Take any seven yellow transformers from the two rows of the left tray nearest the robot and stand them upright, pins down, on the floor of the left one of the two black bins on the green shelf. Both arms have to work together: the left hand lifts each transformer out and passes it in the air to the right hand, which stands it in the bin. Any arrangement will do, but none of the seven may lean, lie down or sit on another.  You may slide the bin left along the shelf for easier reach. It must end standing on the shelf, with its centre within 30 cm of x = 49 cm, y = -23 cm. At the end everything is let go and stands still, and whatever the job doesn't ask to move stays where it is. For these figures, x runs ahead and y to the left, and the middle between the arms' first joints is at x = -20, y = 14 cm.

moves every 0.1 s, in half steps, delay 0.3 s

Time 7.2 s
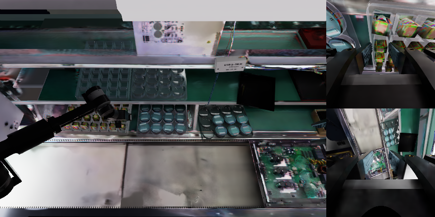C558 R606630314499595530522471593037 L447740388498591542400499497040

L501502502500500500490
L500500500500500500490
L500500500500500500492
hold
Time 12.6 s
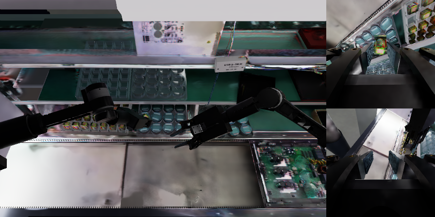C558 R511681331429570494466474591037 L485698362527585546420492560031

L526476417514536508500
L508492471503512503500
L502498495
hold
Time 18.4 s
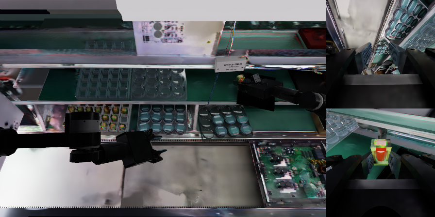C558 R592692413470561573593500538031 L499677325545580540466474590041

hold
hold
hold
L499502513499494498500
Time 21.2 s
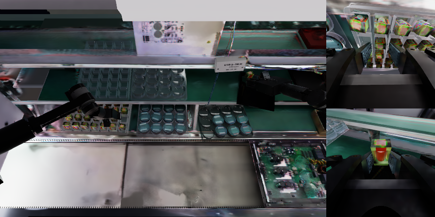C558 R602691417473560575594500534031 L435735386498591542400500496041

R518510514 L500506500
R514514514497500499500 L500506500
R505520513 L501508502
R498522511 L499506503
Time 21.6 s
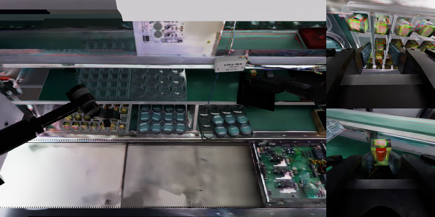C558 R607692420473560575594500534031 L435736387498591542400500496041

R497526508 L501506502
R497526508 L501506502
R496522506 L501510502
R495518504 L500516504
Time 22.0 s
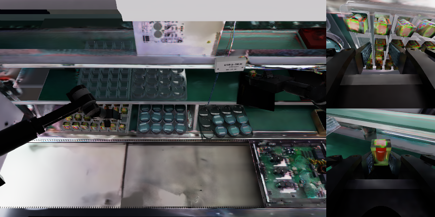C558 R608696422473561575594500534031 L435737387498591542400500496041

R497514503 L501514504
R499510503 L501510502
R500506500 L501506502
R498504501 L500504500
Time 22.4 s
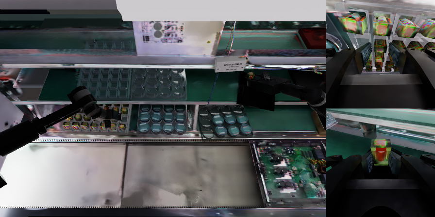C558 R607700424473561574594500534031 L435740388498591542400500496041

R498502501500500500510 L500502500500502500488
R500502500500500500510 L500502500500502500488
R502500499500500500508 L500500500500500500491
hold
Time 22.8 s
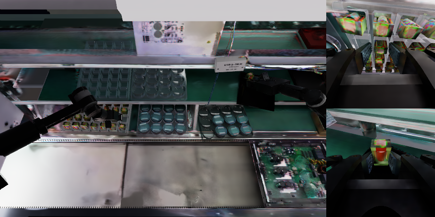C558 R607702424473561574594500534031 L435741388498591542400500497040

hold
hold
hold
R500496496 L500496500
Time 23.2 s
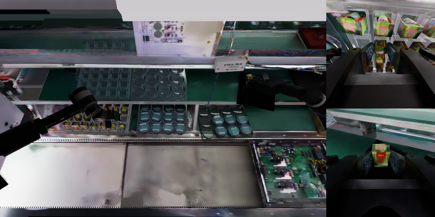C558 R607702424473561575594500534038 L435741388499591542400500497031

R503492490 L500490500
R505490490 L500482500
R506488489 L500476500
R505488490 L500476500
R505488490 L498476501
R504494494 L498486501
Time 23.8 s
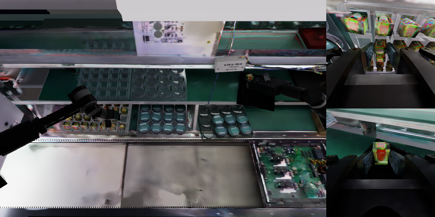C558 R608701422473561574594501534038 L436739388499591542400500498031

R503494497 L501486502
R502492493 L500482500
R503492492 L500484500
R505490490 L499482498
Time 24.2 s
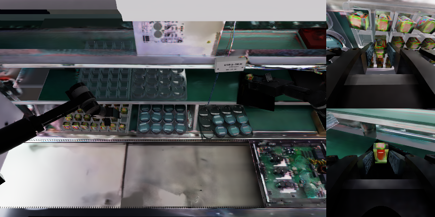C558 R608699420473561574594500534038 L436735388499591542400500498031

R506486487 L499478498
R508484486 L500476494
R508482486 L500476489
R507482484 L499480487
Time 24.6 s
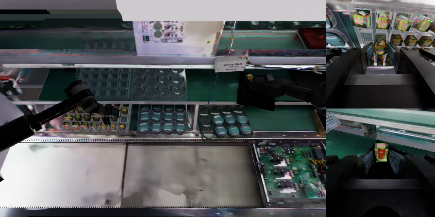C558 R609697418473561574594501534038 L436731387499591542400500498031

R507484484 L499482485
R505490492 L499490492
R504498499
hold
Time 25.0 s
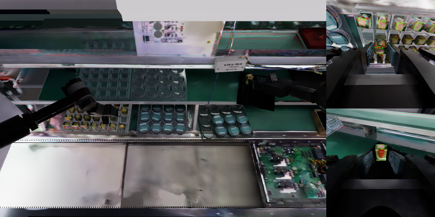C558 R610693415473561574594501534038 L436726385499591542400500498031

hold
R476500494499494498500
R410498479499476496500
R334494453499452492500
R273488416499432487500
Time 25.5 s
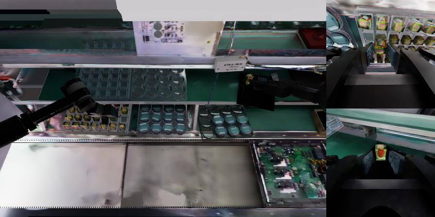C558 R610693414473561574594500535038 L436725384499591542400500498031

R242480377502416484500
R240474339506406483500
R260472307509402484500
R298470289513402484500
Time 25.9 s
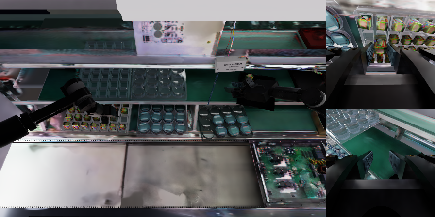C558 R571691400450565557571493570038 L436725384499591542400500498031

R346474289515410488500
R391480313513422490500
R434486356510442492500
R467492414505466496500
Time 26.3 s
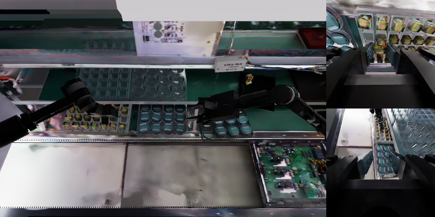C558 R527686363431569522512481597038 L436725384499591542400500498031

R488496470502488499500
R499498496
hold
hold
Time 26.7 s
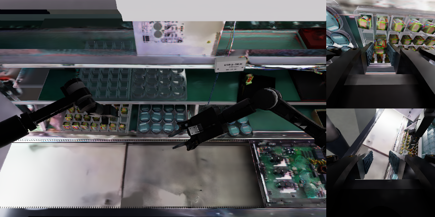C558 R509683331431572495467475591038 L436725384499591542400500498031

hold
L522486496502508499500
L578452480506530500500
L645412455511556500500
L689382418517576500500
L700370380522588502500
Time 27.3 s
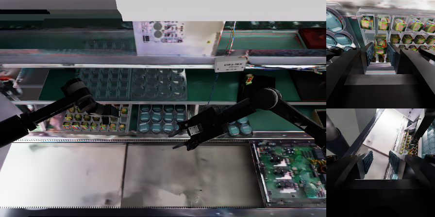C558 R509683331431572495466475591038 L439723383501590543400499504031

L685378347526594507500
L655398329528590511500
L614426329524580512500
L574454358520562512500
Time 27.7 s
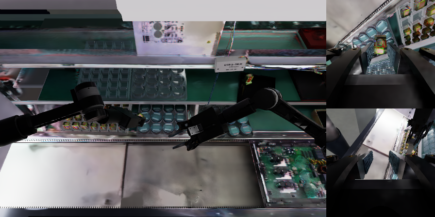C558 R509683331431572495466475591038 L479698363527584547420493560031

L536476415514536508500
L514492469505514502500
L502498495
hold
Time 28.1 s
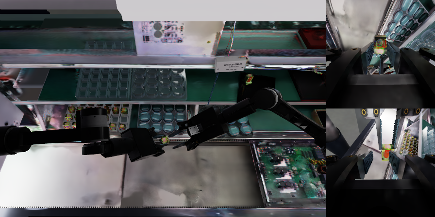C558 R509683331431572495466475591038 L501684330544580540463475589031

hold
hold
hold
R494508500502498499509
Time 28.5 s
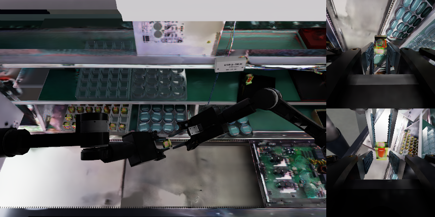C558 R509683331431572495466475591038 L502683328545580540466474590031

R489518504503498501509
R485520501501500502507
R485518499
R485518499
R485518499
R491510499
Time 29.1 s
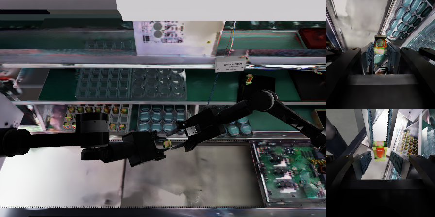C558 R507685332431572496466473590045 L502683328545580540466474590031

R493508498
R491510499
R490510497
R493508498
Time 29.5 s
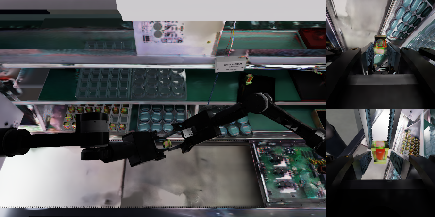C558 R505688332431572496466473590045 L502683328545580540466474590031

R497504499500498500483
R500500500500500500483
R500500500500500500489
hold
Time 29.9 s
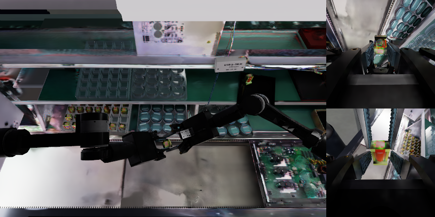C558 R503690332431572496466473590043 L502683328545580540466474590031

hold
hold
L500500500500500500513
L500500500500500500513
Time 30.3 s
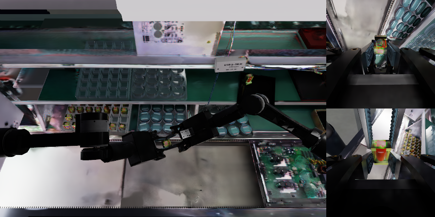C558 R503690332431572495466473590031 L502683328545580540466474590031

R504496500 L497494497500500500510
R507492502 L493488494
R511488502 L489484494
R515482501 L488480492
R518480502 L488480492
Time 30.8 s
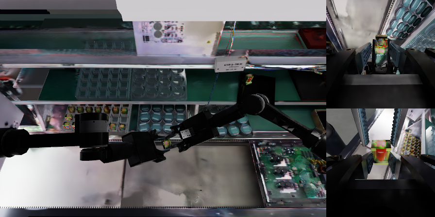C558 R503690331431572495466473590031 L502682328545580540467474591041

R518482502 L488480492
R511490500 L492488497
L497496499
hold
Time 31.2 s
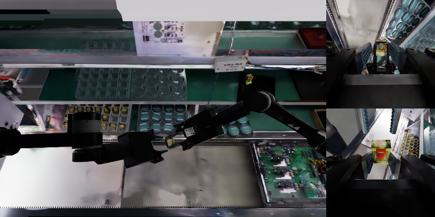C558 R506687332431572495466473590031 L500679326546580540467474591041

hold
hold
R512500525498510501500
R548504595493538503500
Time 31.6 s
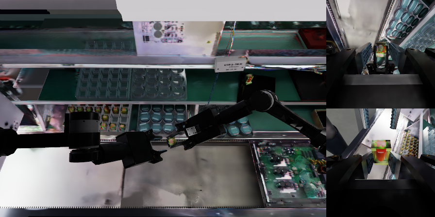C558 R508686332431572495466473590031 L499677325546580540466474591041

R605510676485572506500
R677516732481598512500
R751518750482612515500
R663512639493566509500
R694508618494566511500
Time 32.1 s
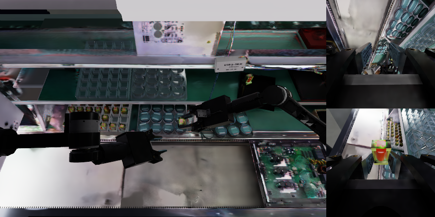C558 R524686359431570517505480598031 L499677325546580540466474591041

R805508652490600519500
R711504592497564508500
R683502552500550506500
R733498554501564513500
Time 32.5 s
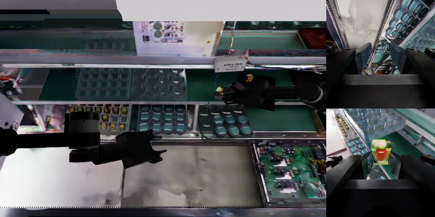C558 R573688397447566554567493574031 L499677325546580540466474591041

R683498530501548508500
R562498506501516502500
R509500501
hold
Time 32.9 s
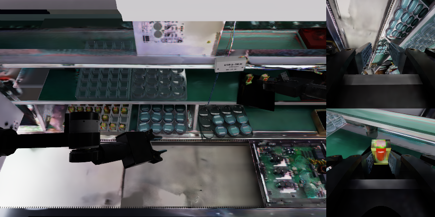C558 R620688410471563572593499537031 L499677325546580540466474591041

hold
hold
hold
L495504521497492497500
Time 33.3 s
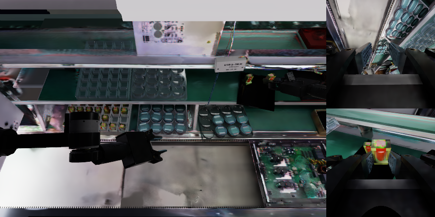C558 R624688411474563573594500534031 L499677325546580540466474591041

L478514577490470491500
L446538643482444486500
L401574688476424483500
L347620698473412485500
L298660681470408490500
L265684640473410497500
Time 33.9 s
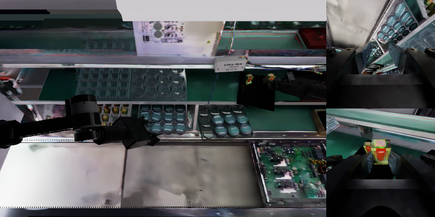C558 R624688411474563573594500534031 L490683347539580545438487577041

L264682587478420504500
L297650542483438506500
L372592513491464505500
L453534501497488503500
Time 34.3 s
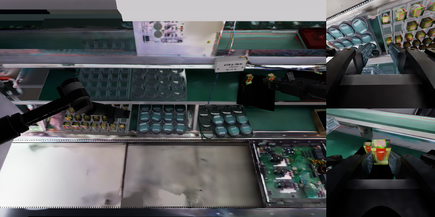C558 R624688411474563573594500534031 L446717382512588546402502521041

L496506500
hold
hold
hold
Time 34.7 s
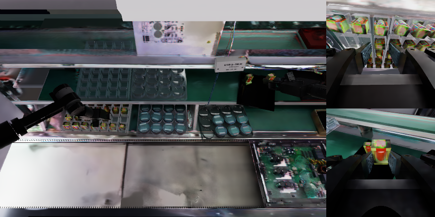C558 R624688411474563573594500534031 L422734386498591542400499497041

R497502510 L501504502
R495504519 L501506502
R491506521498500501500 L501506502
R491510521 L501508502
R492514518 L499508503
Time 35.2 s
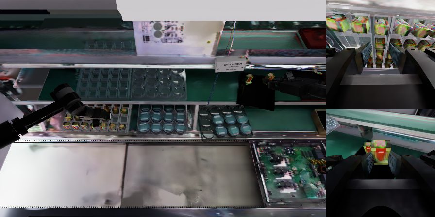C558 R623688412474563573594500534031 L423734386498591542400499497041

R493516516 L501508502
R494520513 L501508502
R495522510 L501506502
R497524508 L501506502
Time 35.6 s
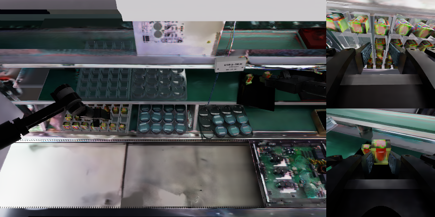C558 R622691416474563573594500534031 L423735386498591542400499497041

R497524508 L501508502
R497524508 L501508502
R496524506 L501506504
R497520503 L500510504
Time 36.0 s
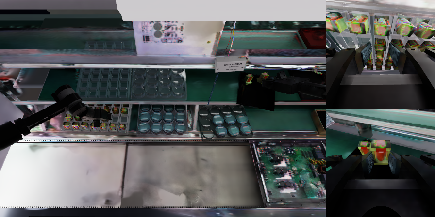C558 R621695418474563573594500534031 L423737387498591542400499497041

R497518503 L500514504
R499514503 L501514502
R499510503 L501510502
R499506503 L501506502
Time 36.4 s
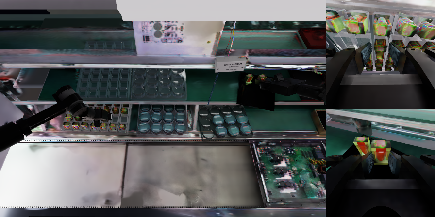C558 R621700420474563573594500534031 L423739388498591542400499497041

R498504501 L501504502
R500502500497500499510 L500504500500500500488
R500500500497500499510 L500502500500500500488
R500498500500500500508 L502500499500500500491
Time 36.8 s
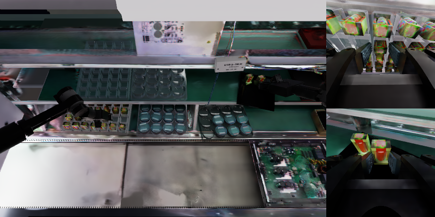C558 R621702420474563573594500534031 L423741388498591542400499497041

hold
hold
hold
hold
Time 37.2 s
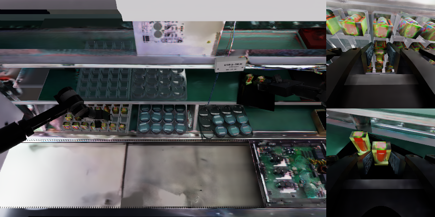C558 R621703420474564572594501534038 L423741388498591542400499497031

R500496496 L500494500
R503492490 L500490500
R505490490 L500484500
R505488490 L500476500
R505488490 L498474501
R507488491 L498476501
